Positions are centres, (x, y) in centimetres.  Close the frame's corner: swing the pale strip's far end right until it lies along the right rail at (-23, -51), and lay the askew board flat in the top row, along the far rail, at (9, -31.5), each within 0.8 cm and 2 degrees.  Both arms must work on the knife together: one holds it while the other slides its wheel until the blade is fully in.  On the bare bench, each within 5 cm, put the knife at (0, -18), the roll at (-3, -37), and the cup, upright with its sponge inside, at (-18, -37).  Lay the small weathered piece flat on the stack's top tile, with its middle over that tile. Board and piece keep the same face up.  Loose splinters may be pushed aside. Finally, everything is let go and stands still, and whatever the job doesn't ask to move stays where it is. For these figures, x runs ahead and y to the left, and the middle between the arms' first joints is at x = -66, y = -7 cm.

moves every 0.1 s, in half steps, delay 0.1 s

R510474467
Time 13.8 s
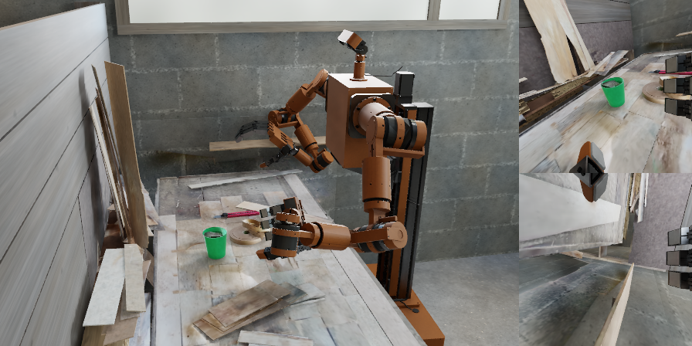C520 R497688822442581496559538429114e539650874 L502685603407535489478472593121e577670578

R523446432
R529436415e514512499
R529438419e521520496
R529436417
R529434419
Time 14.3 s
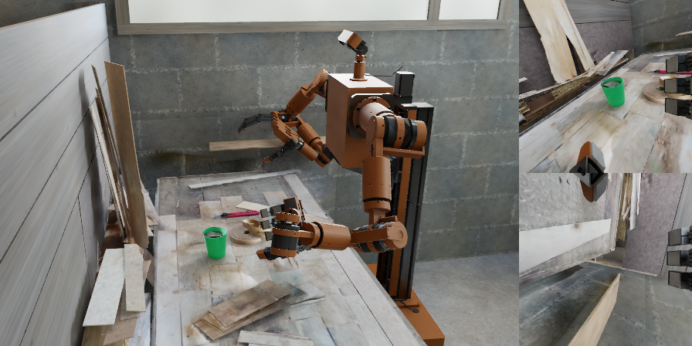C520 R502675806442581497558539429114e540653873 L502685603407535489478472593121e577670578

R517462450
R508488483
hold
hold
hold
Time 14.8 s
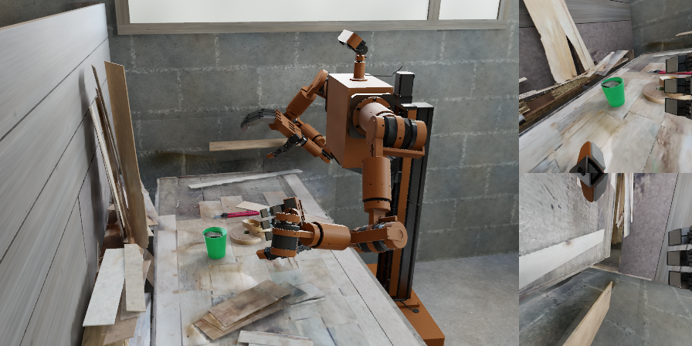C520 R505668797442581495559538429114e540656868 L502685603407535489478472593121e577670578

R500500496e500500500
R495504491500498498500e494500495
R488510481502498496500e489498491
R481514472503496492500e482498484
R478516461503494490500e476496479
R473520453505494490500e471496473
R472524443505492488500e467496468
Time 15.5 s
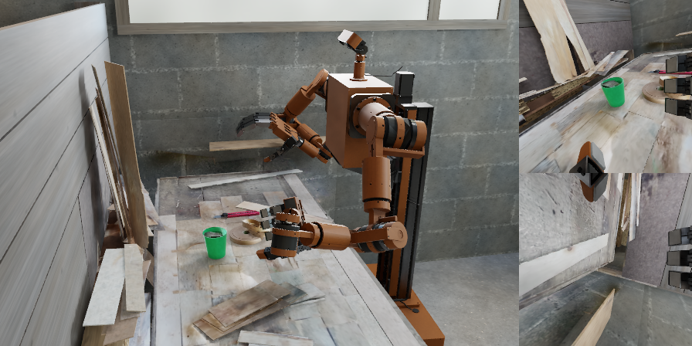C520 R500672791447585497563537432114e536656865 L502685603407535489478472593121e577670578

R471524435506488485500e461490466
R471526431508488483500e458486461
R474528423508486483500e456486455
R479528415506484481500e455482453
R487526414508482479500e453476451
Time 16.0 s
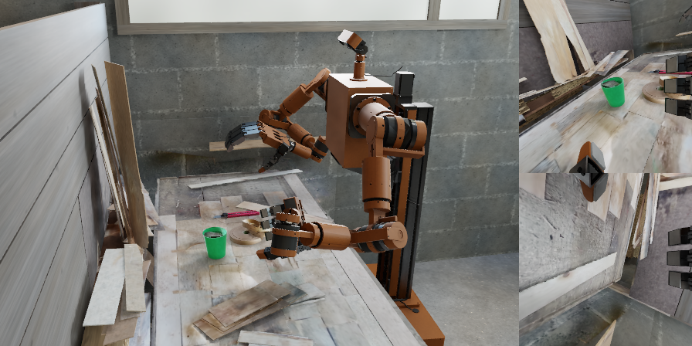C520 R493679773461592497575530441114e525653855 L502685603407535489478472593121e577670578

R495526409508480479500e451470447
R504526408508478479500e454466445
R511524411510478477500e455462445
R521522414511476475500e458458443
R533522417511476475500e460454443
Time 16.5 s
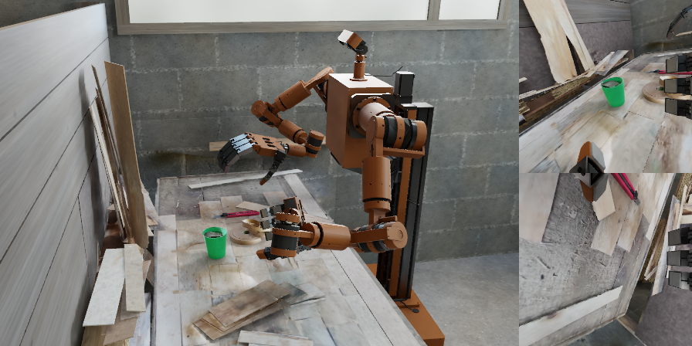C520 R493686749481598500589517458114e513644841 L502685603407535489478472593121e577670578

R542522426512476477500e466454442
R549522435514476477500e470450445
R554520445514478477500e473448447
R559518454514478477500e477448449
R562518464516478480500e481450454
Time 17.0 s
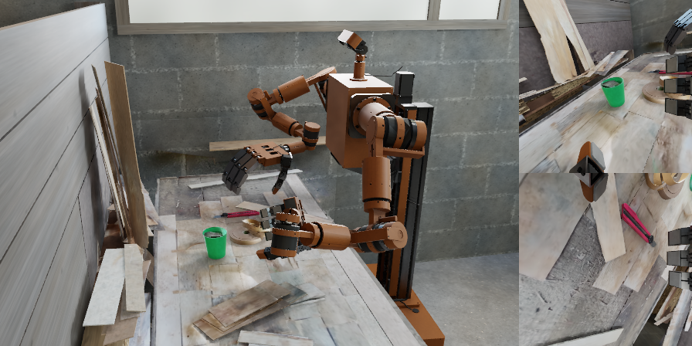C520 R505692732502599510598500479114e505631826 L502685603407535489478472593121e577670578

R561516472514480481500e486452456
R562514480514482481500e488454459
R558512488514484483500e492460463
R553510493514486485500e495464467
R542510498511490489500e497470472
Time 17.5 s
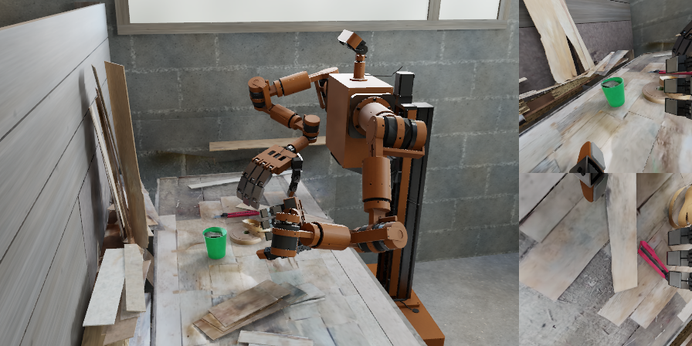C520 R520696726516596524599485494114e501619816 L502685603407535489478472593121e577670578

R536508500509492491500e499476476
R526506501507494495500e499482486
R516504502504496496500e499490492
R508500501e500494498
hold
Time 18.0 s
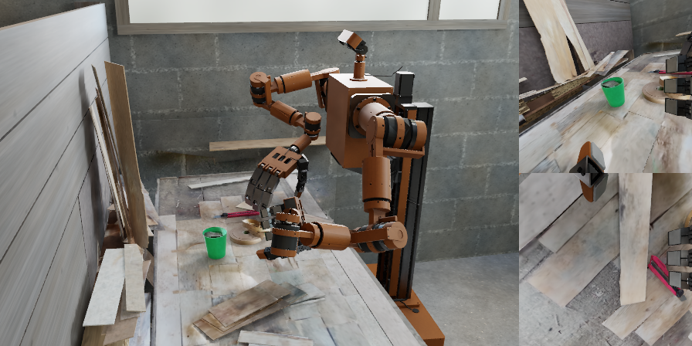C520 R526698726520593531598479498114e501614811 L502685603407535489478472593121e577670578

hold
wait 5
R500502500500500500474
R500504500500500500474
R500506500500500500505
R500504500
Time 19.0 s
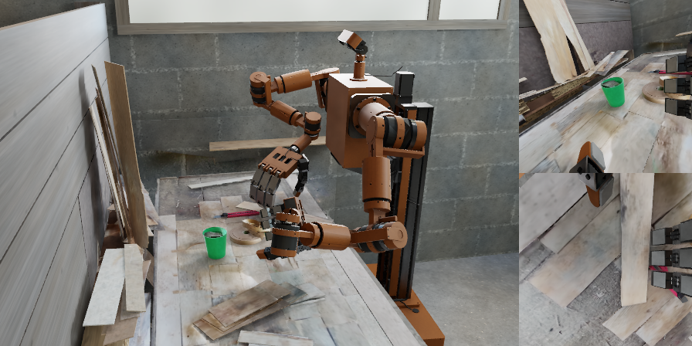C520 R527698726520593532598479499089e501614811 L502685603407535489478472593121e577670578

R500504500500500500475
R500506500500500500474
R502506500
R500504500
hold
